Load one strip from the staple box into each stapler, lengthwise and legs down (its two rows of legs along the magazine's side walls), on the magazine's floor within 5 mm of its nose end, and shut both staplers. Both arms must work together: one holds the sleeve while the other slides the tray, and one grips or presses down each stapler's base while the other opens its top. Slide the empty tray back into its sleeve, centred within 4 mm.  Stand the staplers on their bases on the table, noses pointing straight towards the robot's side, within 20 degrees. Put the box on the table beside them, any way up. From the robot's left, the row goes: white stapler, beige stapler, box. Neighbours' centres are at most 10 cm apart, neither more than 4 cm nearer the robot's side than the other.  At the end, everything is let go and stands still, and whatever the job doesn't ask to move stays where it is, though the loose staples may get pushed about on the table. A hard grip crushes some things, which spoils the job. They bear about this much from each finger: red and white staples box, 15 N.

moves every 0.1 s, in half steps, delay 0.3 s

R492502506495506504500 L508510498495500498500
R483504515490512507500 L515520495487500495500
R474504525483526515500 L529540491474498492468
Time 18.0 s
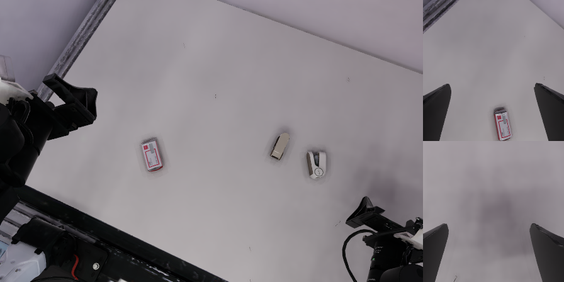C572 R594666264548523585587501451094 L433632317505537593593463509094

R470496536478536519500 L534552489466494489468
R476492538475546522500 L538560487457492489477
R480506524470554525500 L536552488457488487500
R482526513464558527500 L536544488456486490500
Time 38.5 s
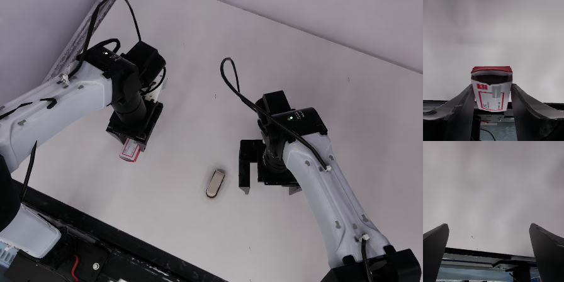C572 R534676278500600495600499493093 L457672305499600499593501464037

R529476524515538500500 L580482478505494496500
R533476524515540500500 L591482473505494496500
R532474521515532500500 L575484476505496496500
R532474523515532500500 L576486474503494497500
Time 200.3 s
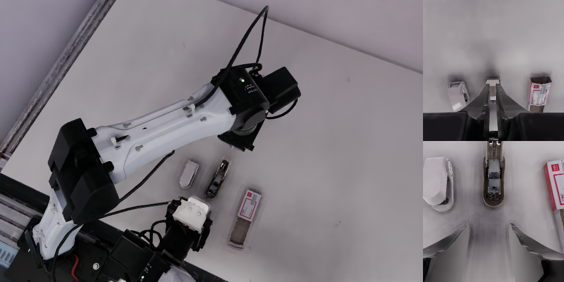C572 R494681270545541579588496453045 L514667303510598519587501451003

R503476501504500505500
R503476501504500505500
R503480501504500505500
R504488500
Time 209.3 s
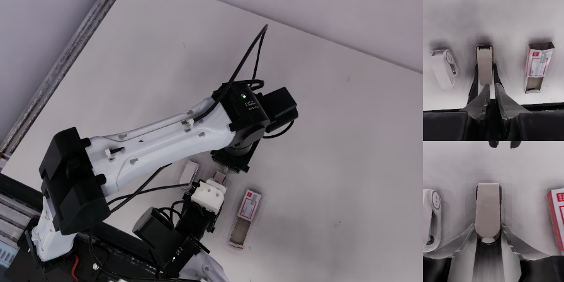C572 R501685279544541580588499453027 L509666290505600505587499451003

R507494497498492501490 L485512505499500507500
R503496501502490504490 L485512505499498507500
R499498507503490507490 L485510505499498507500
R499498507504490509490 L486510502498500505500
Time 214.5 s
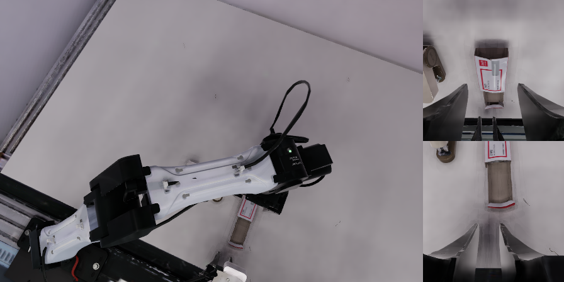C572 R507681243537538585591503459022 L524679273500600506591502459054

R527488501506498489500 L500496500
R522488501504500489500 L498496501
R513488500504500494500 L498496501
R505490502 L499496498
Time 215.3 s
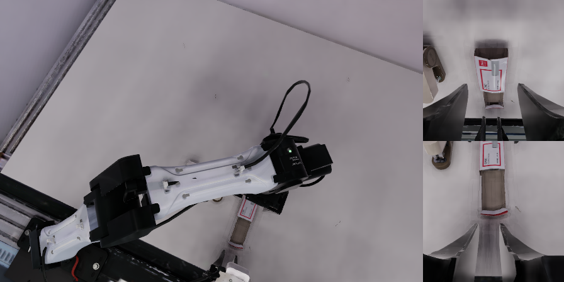C572 R510680244538534586592500460022 L524679273500600506591502459054

L497496499
L499496498
hold
R496502500
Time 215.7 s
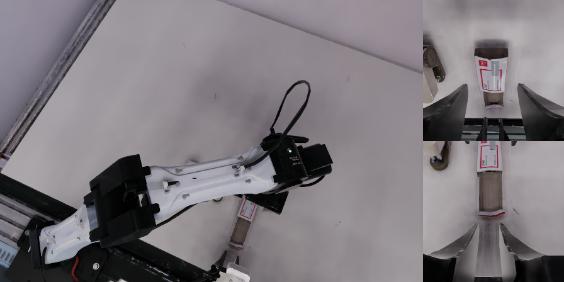C572 R510680243538534586592498460022 L524679273500600506591502459054

R496502500 L497504499
R496502500 L497504499
R496502500
hold
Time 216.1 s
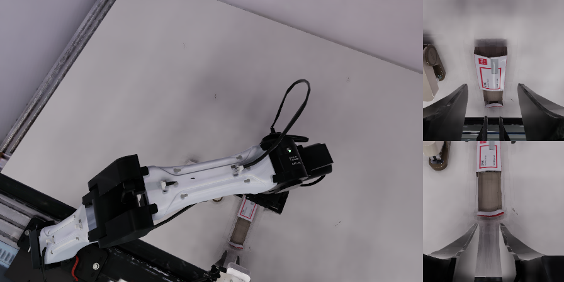C572 R511679243538534586592498460022 L524679273501600506591502459054

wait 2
R500510504 L500512504
R504518509499496503500 L500524509
R504520509 L502522508
R511524510 L503524505
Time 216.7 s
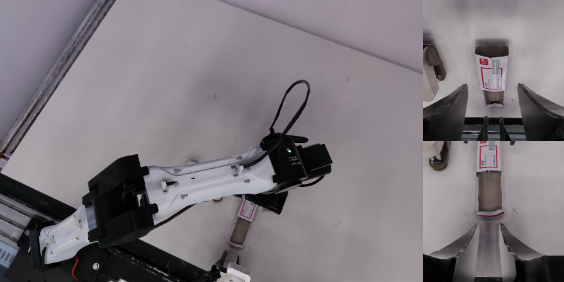C572 R511679243538534586592498460022 L523679273500600506591502459054

R507518510 L505524506
R507516510499496503500 L503530505
R508516507 L500530504
R507514506 L500532504
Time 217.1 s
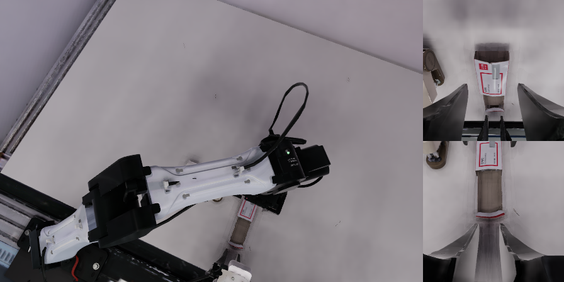C572 R511682244537534586592499461022 L523681273501600506591502459054

R502508504 L500532504
R503506501 L501532506
R506506499 L501526506
R508506498 L500524504
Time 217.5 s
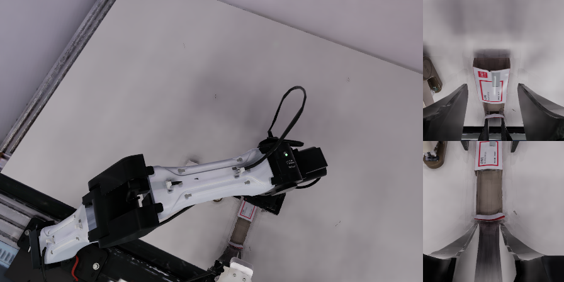C572 R512683245536534587592499462022 L523684273501600506591501459054

R508506498 L498520505
R506504499 L497520503
L495520504
L495520504498500505500
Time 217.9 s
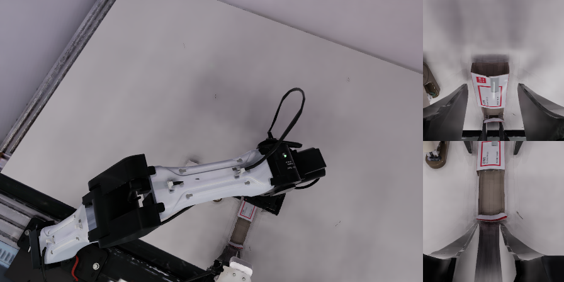C572 R512684246536534587593499462022 L524685273502600506591501459054

L495518503498500505500
L495518503498500505500
L495518503
L496516502
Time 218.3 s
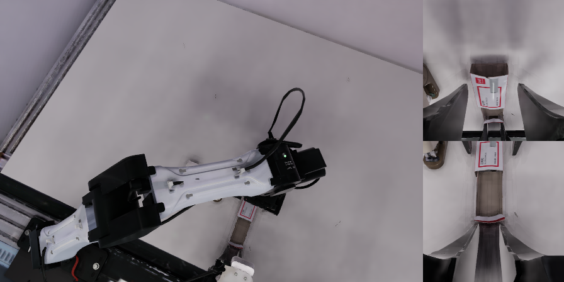C572 R512684246536534587593499462022 L524685273503600506591500458054

L498508501
hold
hold
hold
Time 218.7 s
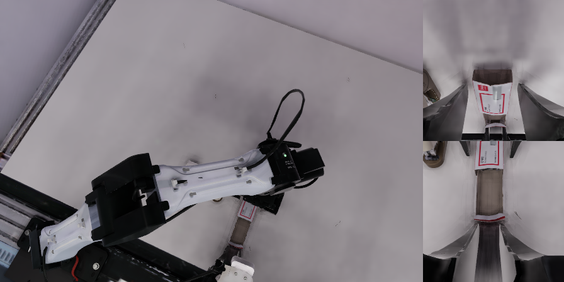C572 R512684246535535587593499463022 L523688274500600506591502458054

hold
L502498499
L502500499500500500495
L502498499500500500495
L502498499500500500493
L500500500500500500493
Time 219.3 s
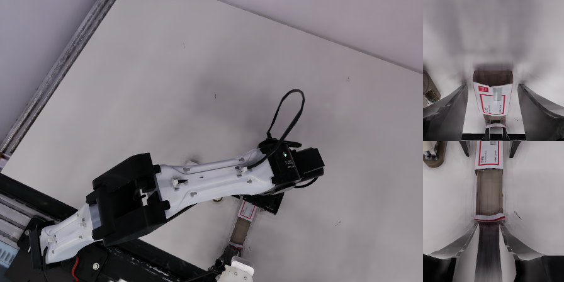C572 R512684246535535587593499463022 L523688274500600505591502459053

L500498500500500500493
L500500500500500500493
L500500500500500500493
L500500500500500500493
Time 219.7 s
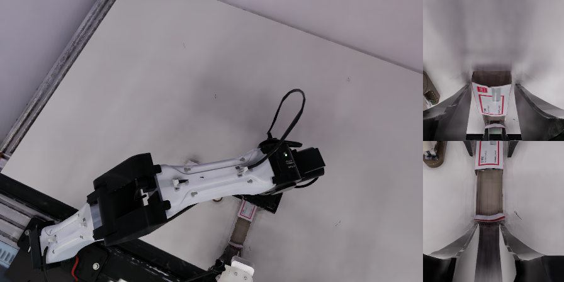C572 R512684246535535587593499462022 L524688274500600505591502459044

L500500500500500500493
L500500500500500500495
L500500500500500500495
L500500500500500500506
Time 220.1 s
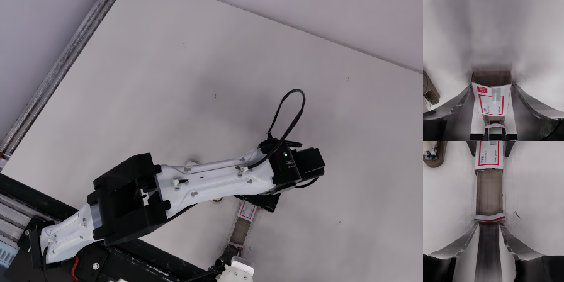C572 R512684246535535587593499462022 L524688274500600505591502459038

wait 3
R501500506
R501500513500504500500
R501500517 L500502500
R498500521500504500500
R496500524
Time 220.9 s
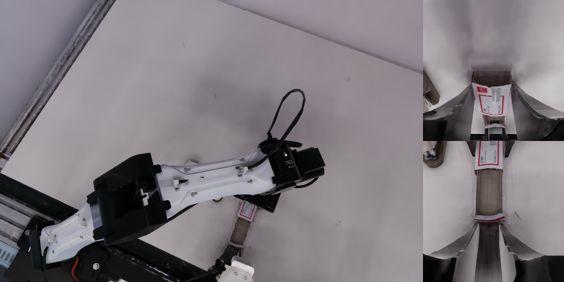C572 R513684246536535587593499462022 L524688274500600505591502459038

R494500529
R494500534
R495500533
R497500532
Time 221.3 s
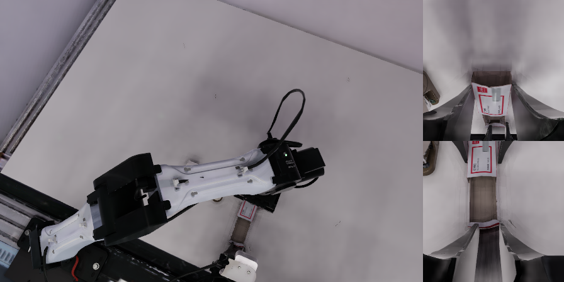C572 R515684248539535585591497459022 L524688274500600505591502459038

R495498533503496505500
R492494535503496507500
R492494535503496507500
R488494527503496507500
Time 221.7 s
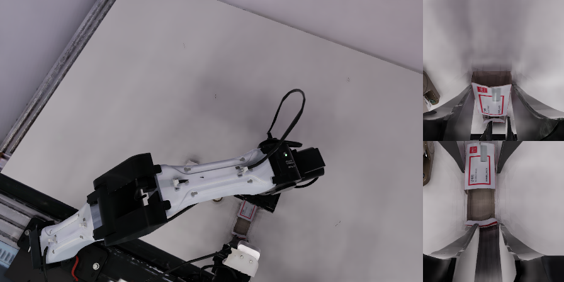C572 R517685252540535585591496458022 L524688274500600505591502459038

R489496525503496505500
R489496523503496505500
R491496524503496505500
R493496523503496507500
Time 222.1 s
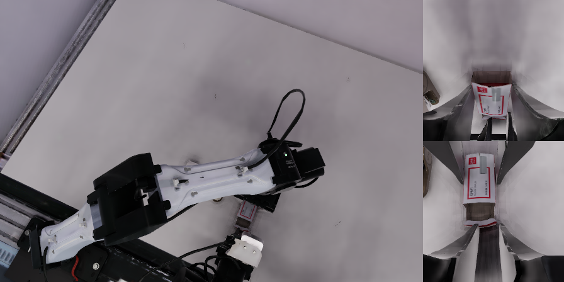C572 R519685256541535584591496458022 L524688274500600505591502458038

R490496522503496507500
R490496520503496507500
R490496520503496505500
R490496516503496505500
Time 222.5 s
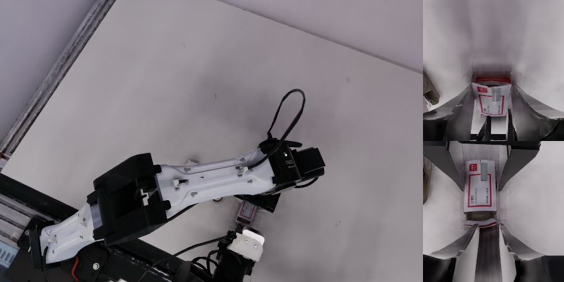C572 R520685258541535585591496458022 L524688274500600505591502458038

R488496512503496505500
R486496509503496505500
R486496509503496507500
R486496509503498507500
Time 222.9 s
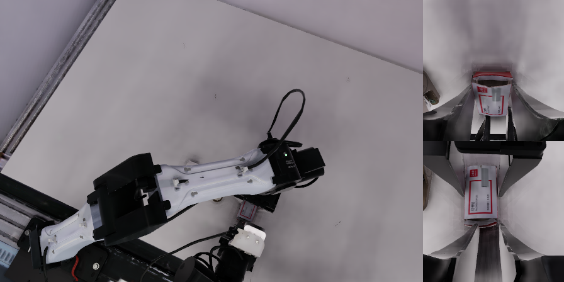C572 R520685260540535585591495458022 L524688274500600505591502458038

R486496509503498507500
R488496508503498505500
R490496507
R493496503
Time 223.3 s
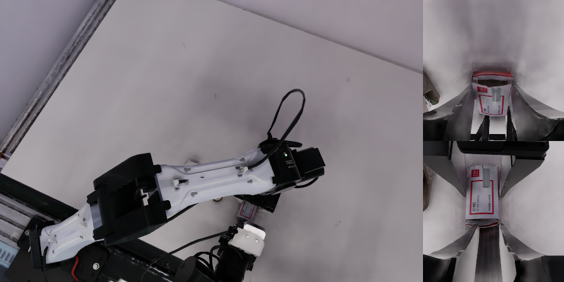C572 R520685260540535585591496459022 L524688274500600505591502458038

R496498502
hold
hold
hold
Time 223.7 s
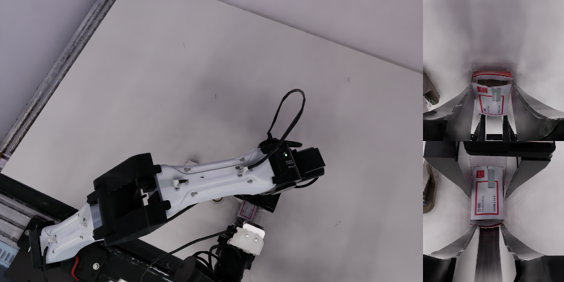C572 R519685261538535585592498460022 L524688274500600505591502458038

L499500498500500500517
L498500501500500500517
L499502498500500500514
L500502500
hold
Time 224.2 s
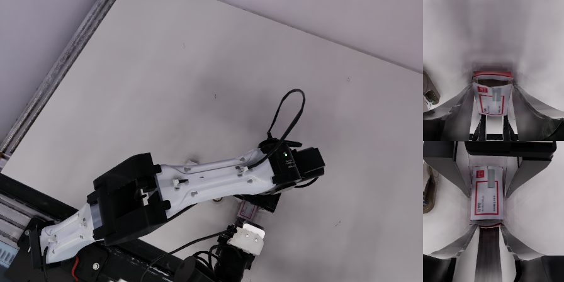C572 R519685261538535585592498460022 L524688274500600505591502458040

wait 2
R493498494 L500488500
R488498488500498500500 L500472500
R485498478 L502452499
R483496468 L502430499
R482482460 L506412504
R485466458 L507406510499500494500
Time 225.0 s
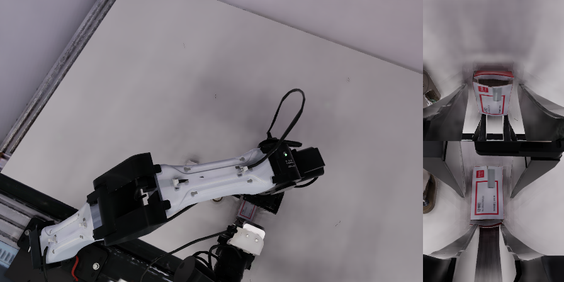C572 R518685260538535585592499460022 L523688274500600505591502458053

R488446450503504497500 L507406521496500491500
R491432442505506496500 L505408531493502490500
R498436444505506491500 L508410536492502488500
R509446447503506488500 L506422532492502488500
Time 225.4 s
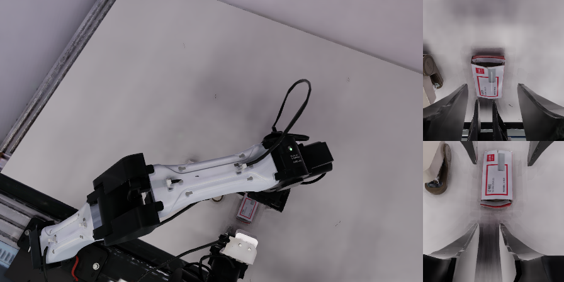C572 R513683256535538586593501462022 L525680274502600506591501458053

R525466464504508485500 L498450514493504494500
R530478479504506485500 L492470497493504499500
R526484490505504487500 L494478492494504501500
R520486495505502487500 L498478492
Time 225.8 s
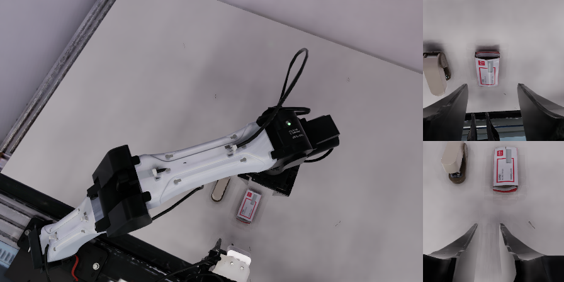C572 R508675249534539586592504462022 L528669281508600505591495460053

R516484497506500489500 L499478494
R513484499506500489500 L502476495
R509486500505500491500 L503476497
R504490500504500494500 L502480499
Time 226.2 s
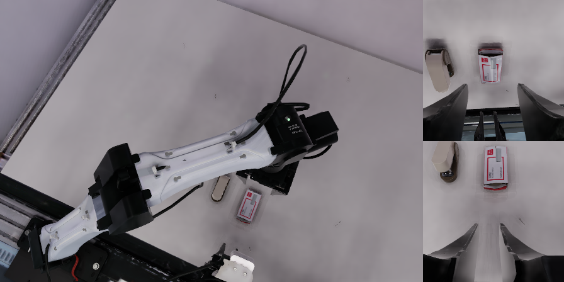C572 R510675247537538585591502460022 L526669281506600503591495459053

R502494499 L500490500
hold
hold
hold
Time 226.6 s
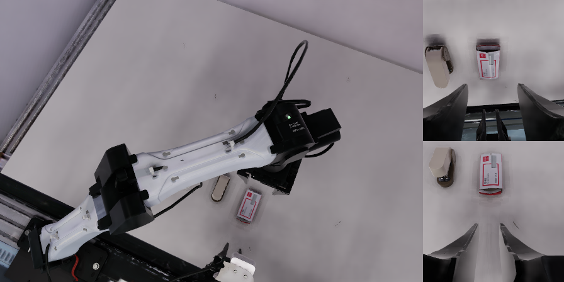C572 R511673247538535585591499459022 L527666280508600502591494458053

hold
hold
hold
hold
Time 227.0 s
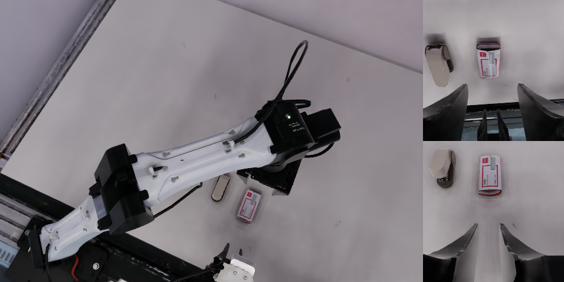C572 R512672247539534586591499459022 L527666280507600502591494458053

hold
hold
hold
hold
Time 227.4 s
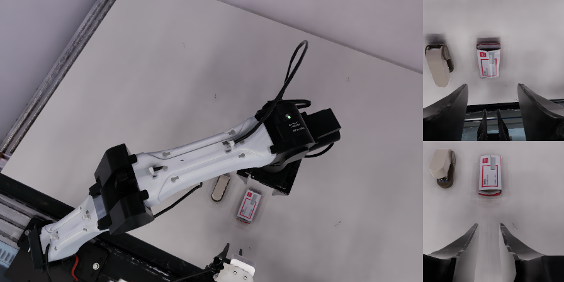C572 R512672247539534586591499459022 L527666280507600502591494458053

hold
hold
hold
hold
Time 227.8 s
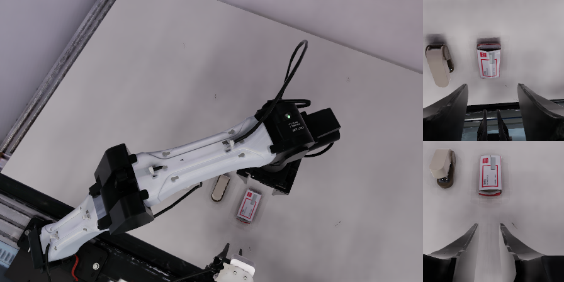C572 R512672247539534586591499459022 L527666280507600502591494458053

hold
hold
hold
hold
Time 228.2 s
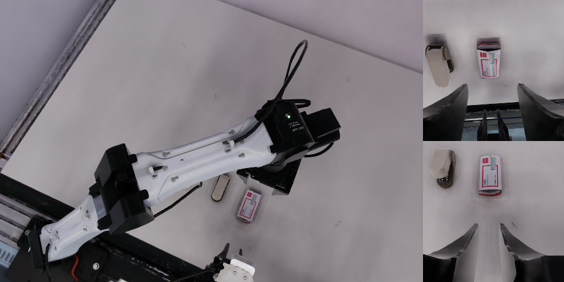C572 R512672247539534586591499459022 L527666280507600502591494458053

done
